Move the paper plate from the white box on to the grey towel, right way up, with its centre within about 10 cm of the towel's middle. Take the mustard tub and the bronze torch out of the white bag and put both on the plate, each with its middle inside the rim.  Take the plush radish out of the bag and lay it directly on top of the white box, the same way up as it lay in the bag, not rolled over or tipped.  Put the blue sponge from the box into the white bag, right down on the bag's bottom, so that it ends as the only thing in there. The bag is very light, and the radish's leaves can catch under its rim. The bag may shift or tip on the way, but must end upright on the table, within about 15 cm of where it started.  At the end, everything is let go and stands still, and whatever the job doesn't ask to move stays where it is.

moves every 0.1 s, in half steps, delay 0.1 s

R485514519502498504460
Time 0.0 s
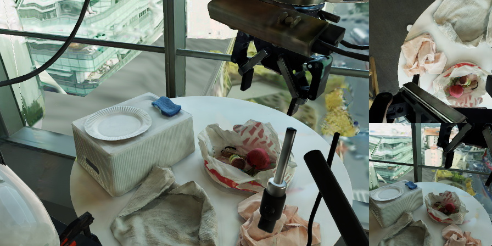C532 R536563356497599516431486571087e440480278

R473528540505496508460
R449552574511494515460
R433568603515492519460
R424580617518490523460
R420584622518488523468
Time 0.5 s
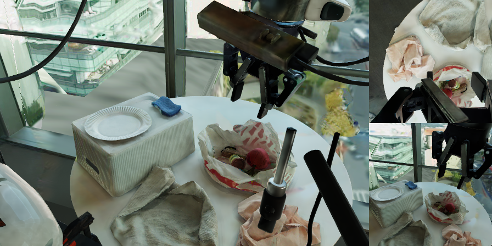C532 R529569366489597520431478569051e443479281

R422584622518488523478
R424584621518488523488
R424584621518488523500
R426584619518488523500
R428586619518490523500
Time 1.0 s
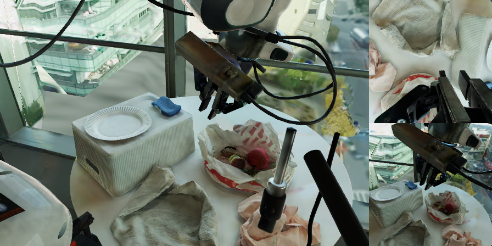C532 R512584388471591529432460561023e451478292

R430586619518490523500
R434584621518490523500
R436582625517490521500
R438584626517490521500
R439586630517488519500
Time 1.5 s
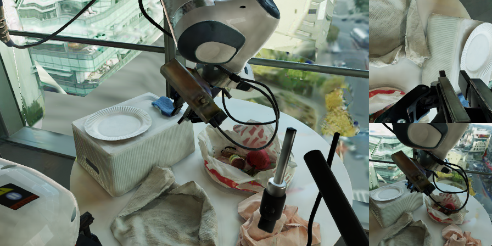C532 R496600408455581536437442552023e459480310

R437588633517488521500
R433588633517488521500
R429586633518488523500
R427584633520488525500
R430580627518488525500
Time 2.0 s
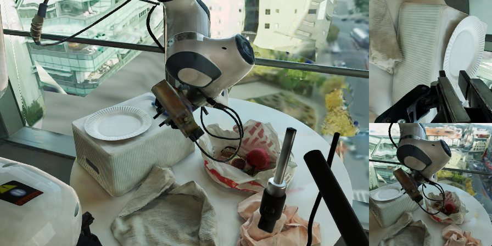C532 R482615429442571541443429542023e464488333

R436576621518488523500
R451562602515490519500
R464548587515492517500
R482526559511496511500
R495508538509498507500
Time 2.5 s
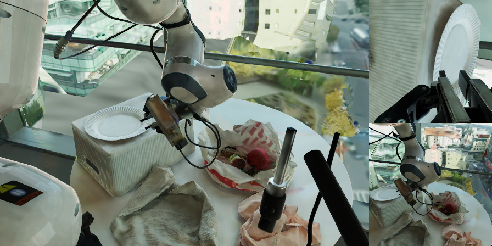C532 R470628446432560542450420534023e468500351

R502496524508498505500
R503488516506500506500
R501488512506500504500
R501492508
R498498504
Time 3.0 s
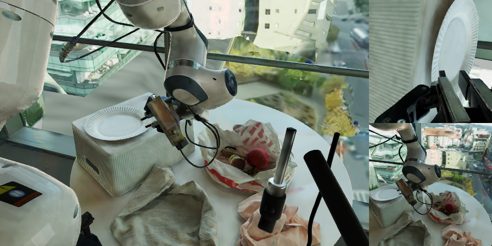C532 R470628450431558543451418531023e469503353

hold
R496502500
hold
hold
hold
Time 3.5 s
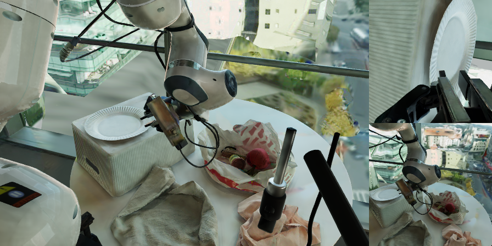C532 R469628450430557544452418530023e470504353

hold
R500516494
R495530488
R495542488
R497546488
R499544492
R502540496
R502528502
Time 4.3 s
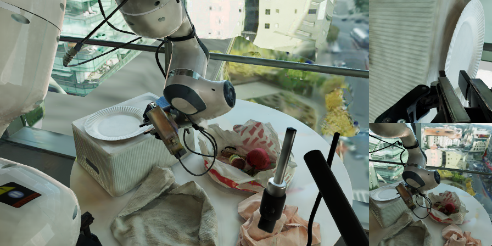C532 R468635448430556543452417530023e470506356

R504516504
R493512509
R481512515
R473516520
R469518522
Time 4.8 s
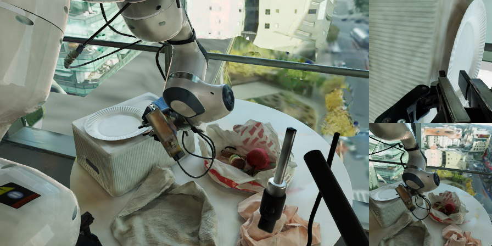C532 R467636449429555544453417529023e471508357

R469518522
R471518522498502494500
R481514515498502494500
R493512511498502494500
R500512506496502494476
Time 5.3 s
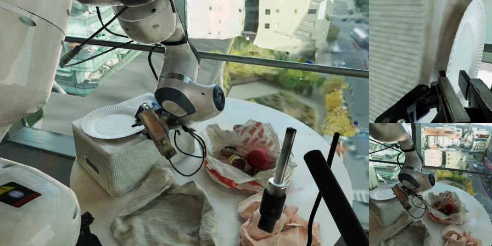C532 R461637452428554544454416529023e470509358

R504510504495502492476
R504510502495502492479
R502510502496502494489
R502508500496502494500
R502510500496502494500
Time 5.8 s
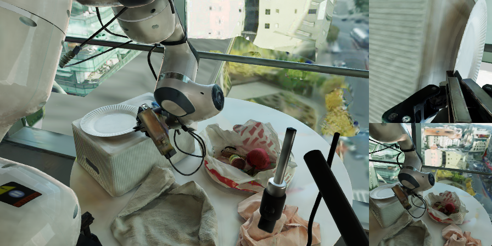C532 R461637453429555544453416529004e470509358

R502510498496502496500
R502508498
R502504496
R502504496
R504504496
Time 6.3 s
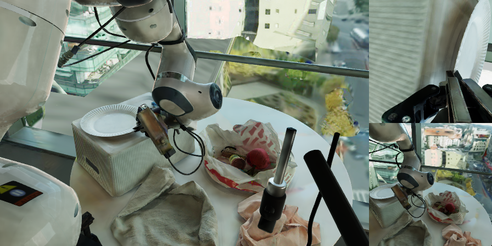C532 R461638454430556544452417530005e469509359

R504502496
R504502496
R504502496
R504502496
R502502496
R502502496
R502502496
R502502496
R502502496
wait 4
R500480498
R500460498
R504438494
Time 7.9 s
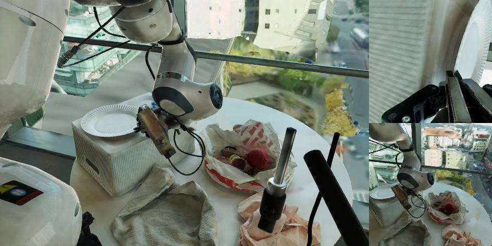C532 R462638453430557544452418531005e469509358

R507416491
R520400475
R531394456
R545410419
R551428388504496506497
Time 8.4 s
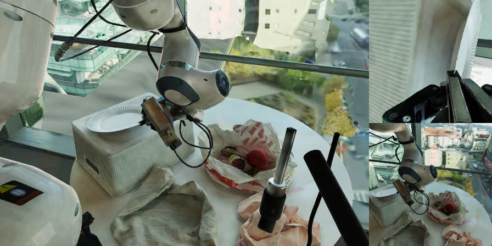C532 R468630451433559544450420533003e468503353

R555446360505494508498
R554454348507494508498
R554454346509492507498
R550452348511492507498
R550452352511492507498
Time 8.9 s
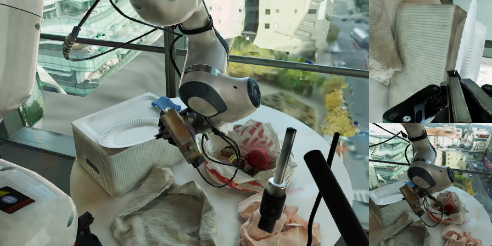C532 R483628425434561543450421536002e472496343

R548452354513492507498
R545456363513492507498
R547466365510492505498
R538484373512492505498
R532498380513492507498
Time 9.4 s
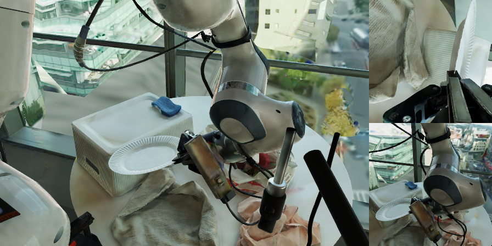C532 R497628397433561542451421536002e477492333

R521524392513492507498
R514548405512492505498
R505566431510492505498
R499578456510492505498
R497586484508492503498
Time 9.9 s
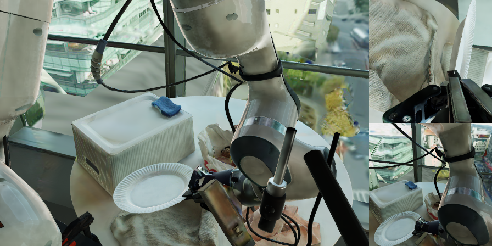C532 R502637375433561543451421536002e484495332

R502592506508494501498
R508594524510496497498
R506594534510496497498
R506578536510498495498
R508562536510498495498
